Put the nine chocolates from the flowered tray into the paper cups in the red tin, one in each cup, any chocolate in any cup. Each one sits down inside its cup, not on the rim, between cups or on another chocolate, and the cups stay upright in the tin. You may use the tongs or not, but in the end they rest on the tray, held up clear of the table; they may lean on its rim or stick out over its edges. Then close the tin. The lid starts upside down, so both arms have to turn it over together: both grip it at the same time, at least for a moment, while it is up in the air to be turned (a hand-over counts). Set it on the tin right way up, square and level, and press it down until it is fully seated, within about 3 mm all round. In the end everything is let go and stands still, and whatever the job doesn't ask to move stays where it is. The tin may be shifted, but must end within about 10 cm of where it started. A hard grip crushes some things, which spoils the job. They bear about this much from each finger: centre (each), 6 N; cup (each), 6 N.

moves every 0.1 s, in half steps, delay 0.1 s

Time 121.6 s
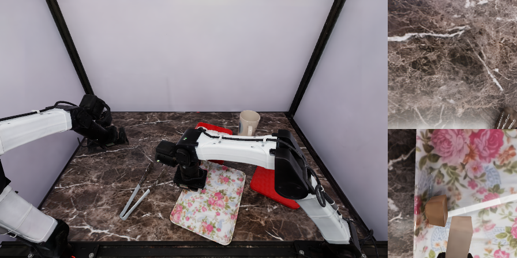C541 R500651344503599512597500475015 L424637381519590539596474513095

R575432623508504505500
R589446638508506505500
R591456641511506507500
R583464638511504507500
R570472619508502505500
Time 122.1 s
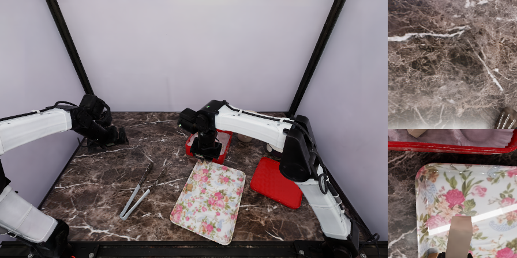C541 R515643369502599514594502467015 L424637381519590539596474513095

R562474605508502505500
R533494588504502505500
R512524572500500500500
R491556546495498498500
R490576519491496493500
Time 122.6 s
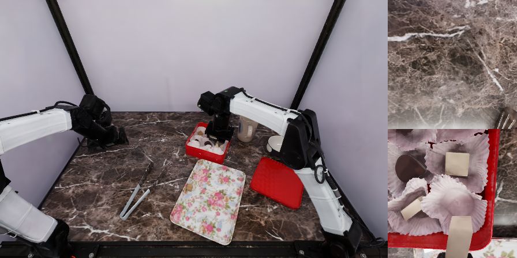C541 R526643389501599517592506462015 L424637381519590539596474513095

R495562498491496493500
R496544495494498496500
R495524498
R494514500
R491506503
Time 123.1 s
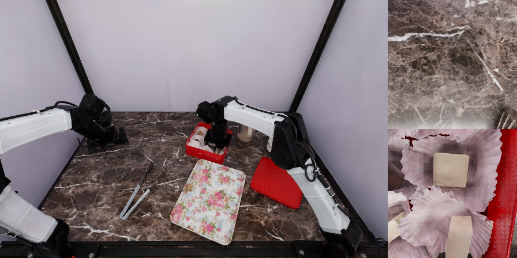C541 R527653389506599511593499463015 L424637381519590539596474513095

R491506503
R492504503
R492504503
R492504503
R492504503
R492500503
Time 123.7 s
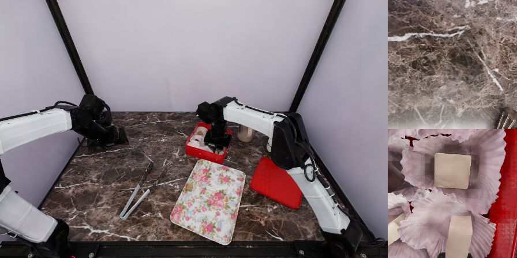C541 R527655389506599511593499463015 L424637381519590539596474513095

R492494503
R492490503
R494490502
R496494500
R497494499
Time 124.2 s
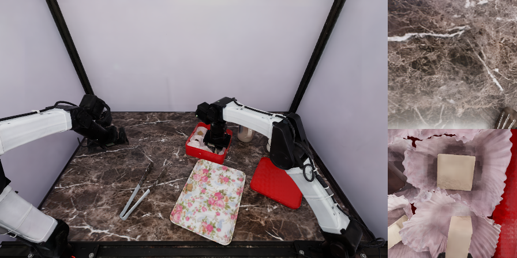C541 R526655389506599511593499463015 L424637381519590539596474513095

R498496501
R500496500
hold
hold
hold
R502498499500500500514
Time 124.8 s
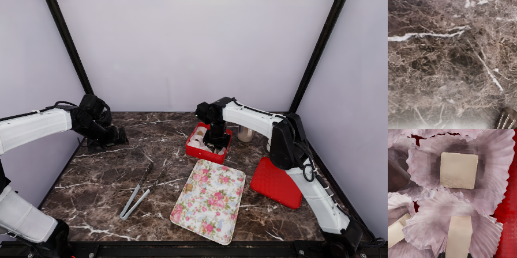C541 R526655389505599511593499463015 L424637381519590539596474513095

R502498499500500500506
hold
hold
hold
hold
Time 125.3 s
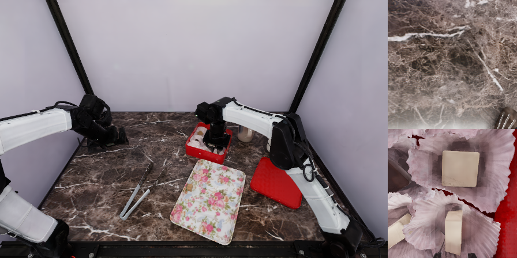C541 R526655389505599512593499463021 L424637381519590539596474513095

hold
R496470506508500505500
R491442510515498512500
R475416503523484517500
R462394495532468522500
R452408475535440521500
R446434463538418516500
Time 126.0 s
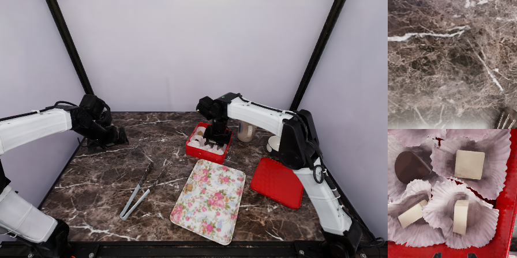C541 R524645388498598520595508471021 L424637381519590539596474513095

R442472442538400511500
R435496433540388511500
R430510421540382511500
R423506418543378514500
R423502420542382516500
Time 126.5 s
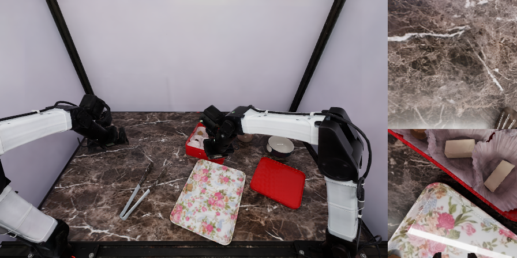C541 R518645369477594526592511539021 L424637381519590539596474513095

R427502418540384517500
R432502427536396517500
R439502433533406515500
R446500445526422514500
R453498453522434513500
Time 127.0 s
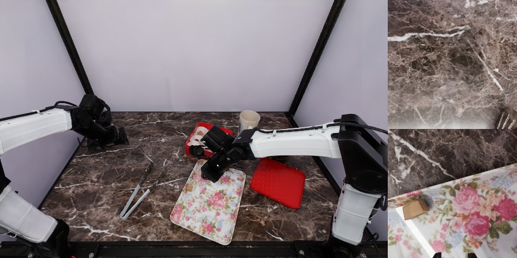C541 R511650353460589521556505583021 L424637381519590539596474513095

R460494468517452513500
R469494475512464510500
R475490486508478510500
R481486494506486511500
R484488497503492509500
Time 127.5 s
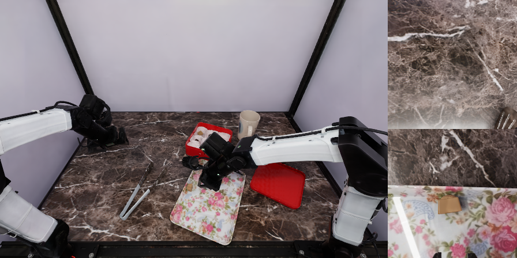C541 R507651348454587516533500594021 L424637381519590539596474513095

R487488499503494508500
R485488499503496508500
R485488499501496508500
R487488500501498508500
R491492499500498506500
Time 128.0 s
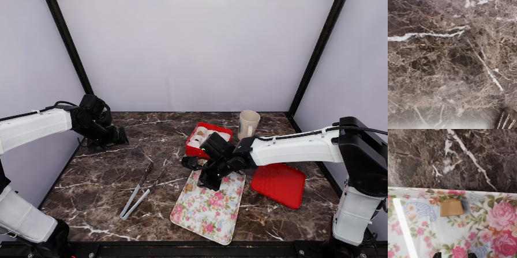C541 R506651348452586516531500595021 L424637381519590539596474513095

R494494500
hold
hold
R502504499
R502504499
R502504499
R502504499
R502504499
R502504499
R502504499
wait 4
R491522503499500498524
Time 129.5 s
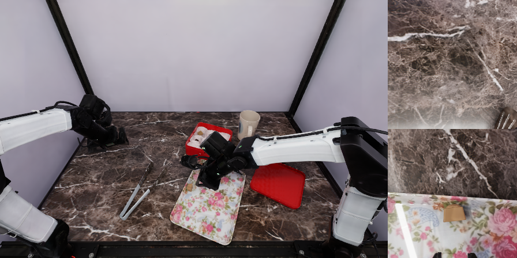C541 R505649347449585516530501595021 L424637381519590539596474513095

R481538507499500498524
R479540508499500498516
R476546509
R474536512
R471528513
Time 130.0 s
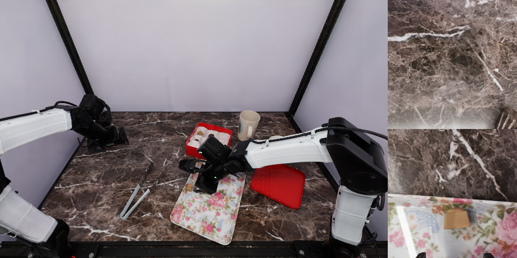C541 R504655347451586514530501595044 L424637381519590539596474513095

R471524515
R476514515
R475510518504504505500
R475506518504504505500
R472510517504504505500
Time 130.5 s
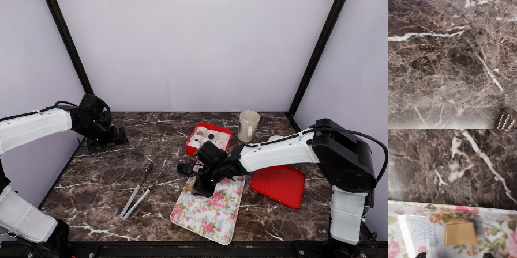C541 R502660347451586514529501596044 L424637381519590539596474513095

R474512516
R475510518
R479502518503504503500
R481498518503504503500
R483496517503504503500
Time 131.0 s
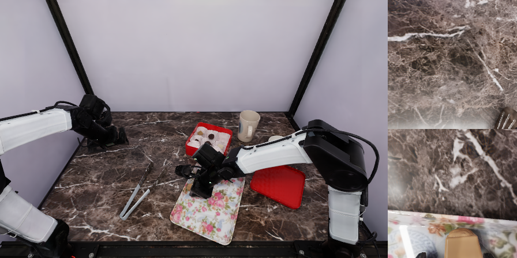C541 R500663348451586514529501596044 L424637381519590539596474513095

R483496517503504503500
R485496516503504503500
R485496516
R488498513
R493498509
R498500505
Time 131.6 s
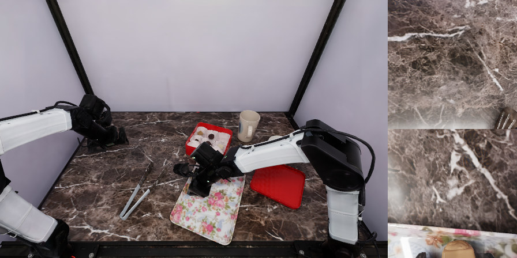C541 R498662349449585515529501596044 L424637381519590539596474513095

hold
hold
R503500501499502498471
R503500501499500498471
R502500499499500498481
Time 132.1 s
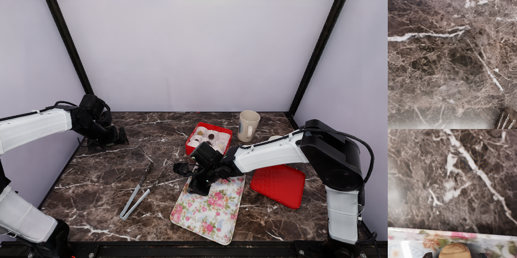C541 R498662350449585516530500595029 L424637381519590539596474513095

R504504499499500498493
R506504498499500498493
R505504496499500498493
R505504496
R505504496
R503504497
R505504496
R503504497
R503504497
R503504497
R503504497
R503504497
R503504497
R503504497
R504504499
R504504499
R504502499
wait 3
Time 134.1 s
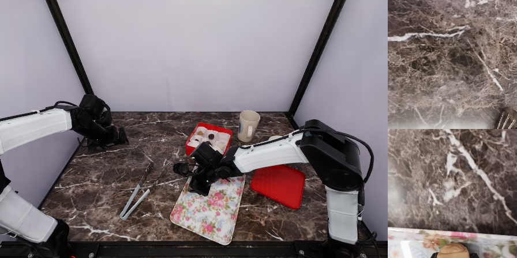C541 R498662349450585516530500595024 L424637381519590539596474513095

hold
R515478494497498492490
R529458487493496486490
R539418513496498484490
R542380544504500488490
R553374598511506490490
R568388639517512489490
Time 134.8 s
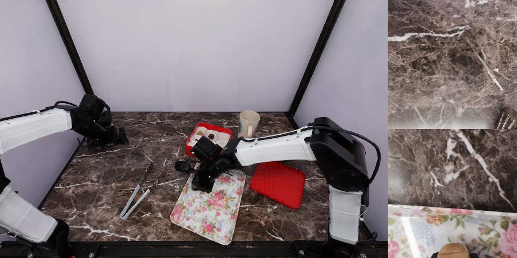C541 R502655350457589513531501595023 L424637381519590539596474513095

R592424658516514481490
R604452655514514474490
R603470652512512470490
R602484650510512469490
R604486649510512469490
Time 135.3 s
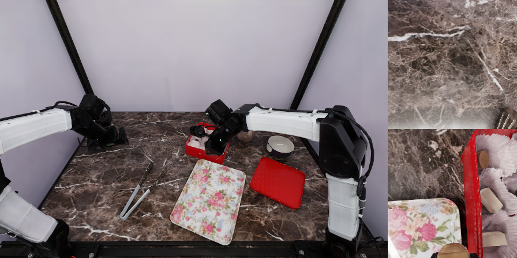C541 R518642382468591527544489589023 L424637381519590539596474513095

R601478652511512472490
R586476647513512478490
R572478638515510482490
R551510603510506486490
R537540576504502488490
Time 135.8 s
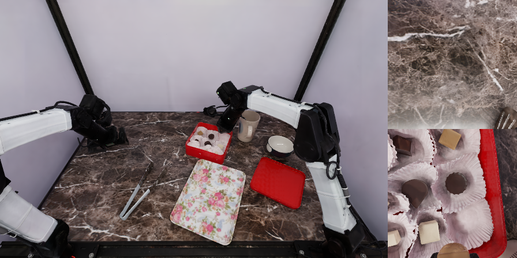C541 R533640411482591537552477582024 L424637381519590539596474513095

R525568538498498488490
R514578520495496491490
R508564510498496494490
R507552508500498496490
R503530509
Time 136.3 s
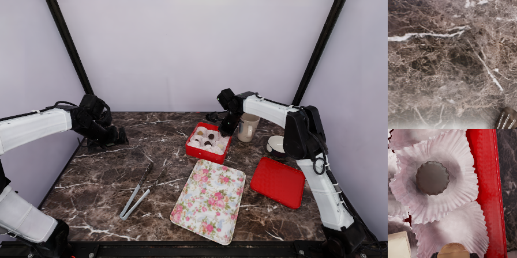C541 R538654415489594531552479583024 L424637381519590539596474513095

R502512516506498500490
R501500519507498502490
R501498519507498502490
R502498516506498500490
R501498515504498500490
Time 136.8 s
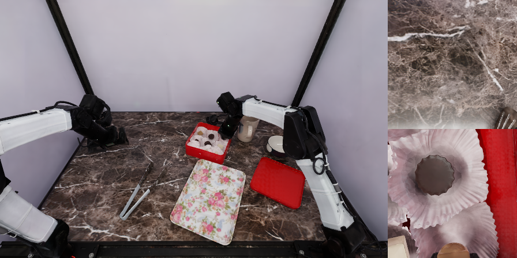C541 R538656415489594532552478583024 L424637381519590539596474513095

R500500513
R502500510
R498498507
R500494506
R500492506
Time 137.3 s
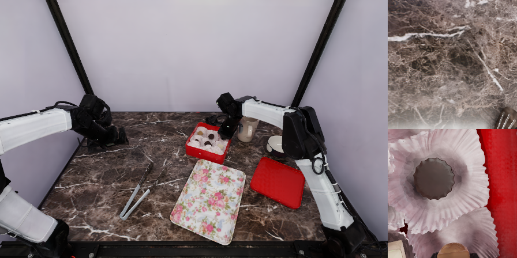C541 R538657416489594532551477583024 L424637381519590539596474513095

R500492506
R500492506
R500492504
R499494503
hold
hold
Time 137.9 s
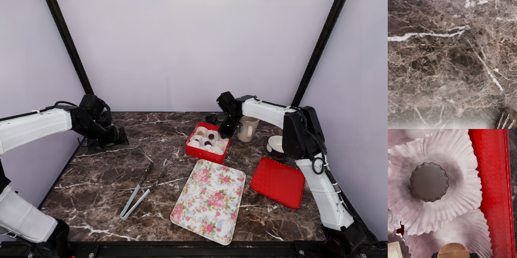C541 R537656417489594533551477583024 L424637381519590539596474513095

hold
R501500497500500500514 L509508471490510508494
R501500497500500500506 L516516441480520516494
R504476492 L542522406471536526500
R508452486 L559524382467548531500
R502398495510500505500 L572520367466558534500
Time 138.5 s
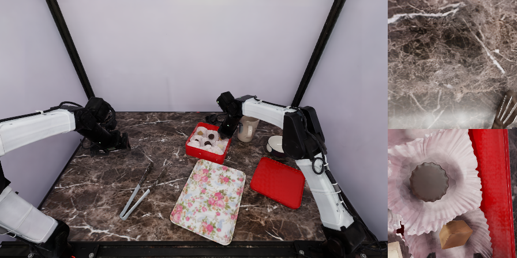C541 R538656417489594533551477583029 L429639374518594529598480505090

R499344503521500511500 L575518362464564537500
R512312491525508516500 L572518377470562535500
R527298475527514520500 L571520397474558533500
R561336441512532521500 L554530427480542527500
R591388413497546520500 L538540441484530521500
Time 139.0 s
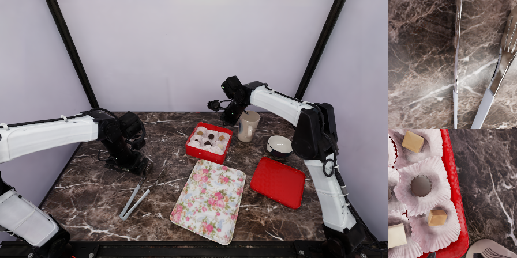C541 R538632417483588544554471579029 L448643351509599506594494467090

R620454385481558518500 L510542458489516517500
R633490370474562516500 L495542468492508514500
R636502360474562516500 L483538478494502513500
R634496361477562517500 L484530485495500510500
R628488367479562518500 L489518493496500508500
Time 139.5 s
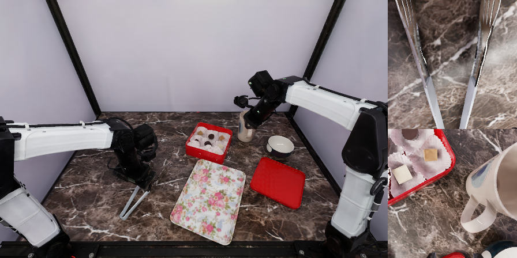C541 R561623396489591541579482559029 L452649344503600500590497457090

R624490369480560520500 L489512493498500507500
R610498376481554518500 L489512493496500508500
R599506382481548518500 L489512493496500508500
R576508399482538515500 L489512493498500507500
R562510413482532515500 L491508493498500505500
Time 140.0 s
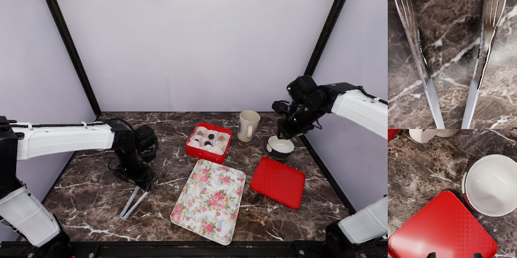C541 R588619375496592539596493526029 L451650344501600500590499457090

R542512433483522513500 L493504494
R527514445485516512500
R510516458488510509500
R498516465490506508500
R493514470489502506500
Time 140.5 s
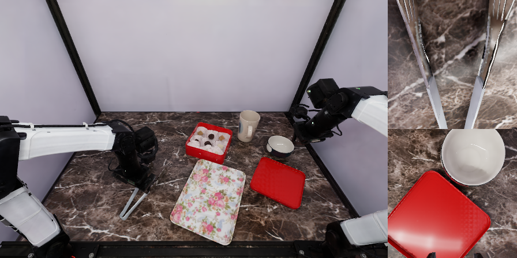C541 R595618369497593537599496516029 L451651344500600499590500457090

R493514475491502505500
R493514475491500505500
R492514477491500505500
R494510479493500505500
R494506485495500504500
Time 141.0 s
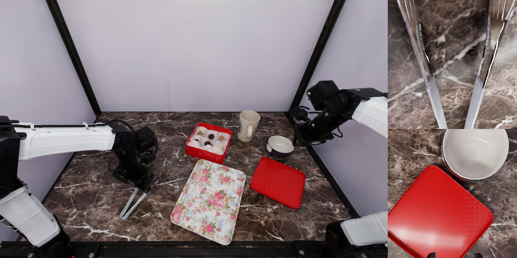C541 R594620367497594534599498515029 L451651344500600499590500457090

R497502492
hold
hold
hold
hold
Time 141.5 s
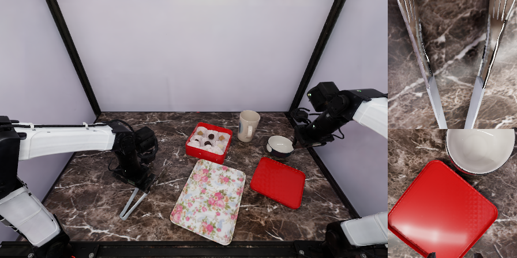C541 R594620366495594533599500515029 L451651344500600499590500457090

L504518500503500497500
L508538499507500495500
L505556496503500497500
L506560498
L504552505504500499500
L501546504502500499500
L504530505
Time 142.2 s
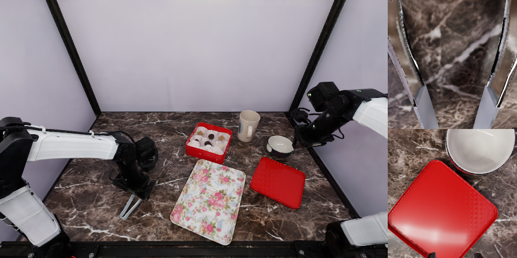C541 R594620366495594533599500515029 L449660341499600498590500457090

L505516507
L505508507
L502504506
L501504502
L501504502
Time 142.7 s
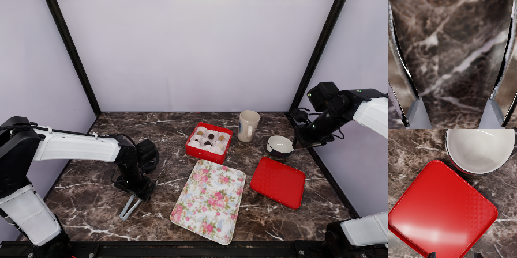C541 R594620366495594533599500515029 L450663342500600499590500457090

L498504501
L498504501
hold
hold
hold
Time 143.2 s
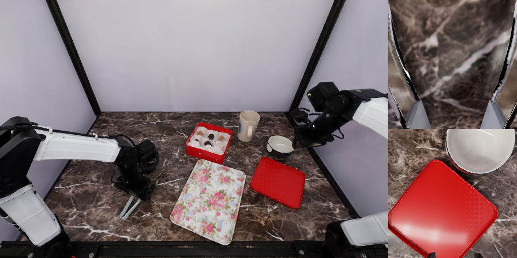C541 R594620366495594533599500515029 L450663342500600499590500457090

hold
L500500500500500500460
L500500500500500500460
L500500500500500500460
L500500500500500500460
L500500500500500500460
